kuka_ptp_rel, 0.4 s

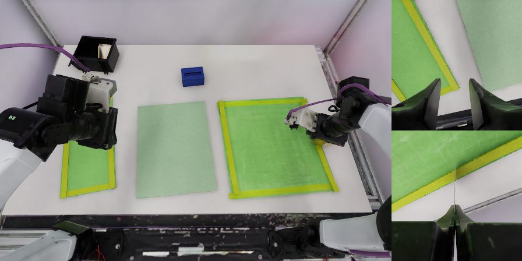R joints -14 89 61 -50 1 -83, 290 -409 77, 20 -5 -98, 92 -33 20, 1. L joints -16 68 63 -54 -2 -1, 258 237 170, 50 -12 -86, -25 -97 0, 35. Camera 3 8 709, 45 -1 -89, -1 -100 1

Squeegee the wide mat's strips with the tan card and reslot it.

R: PTP_REL {A1 0.35, A2 -0.05, A3 0.05, A4 0.06, A5 0.32, A6 0.30}
R: GRIP(0.0)
L: GRIP(36.1)
